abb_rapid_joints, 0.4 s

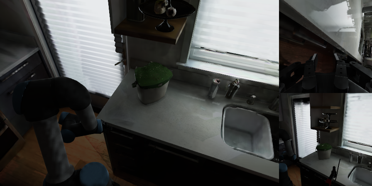R joints -142 -64 139 -154 -147 15, 329 164 26, 43 -72 -54, 25 -48 84, 34. Camera -204 -311 1029, 65 30 -70, 42 -91 0
MoveAbsJ [-142.1,-64.0,139.0,-154.0,-146.9,14.7], vmax, fine, tool0;
g_MoveTo 34.1;

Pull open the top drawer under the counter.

MoveAbsJ [-137.3,-38.8,138.2,-188.0,-159.6,-9.7], vmax, fine, tool0;
g_MoveTo 33.9;
